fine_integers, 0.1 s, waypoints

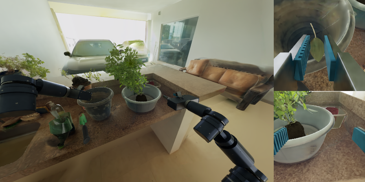R 669 -242 237, 93 28 -26, 29 -96 1, 80. L 608 300 272, 72 -19 -67, -27 -96 -1, 17. Base. Camera 144 0 589, 86 -1 -51, -1 -100 0
66892,-24160,23686,-23328,-3562,-17985,8041,60753,29978,27214,27565,-3876,12264,1702,0,0,0

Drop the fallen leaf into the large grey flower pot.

66894,-24144,23585,-23390,-3491,-17946,8046,65406,31398,26619,27480,-3820,12312,0,0,0,0
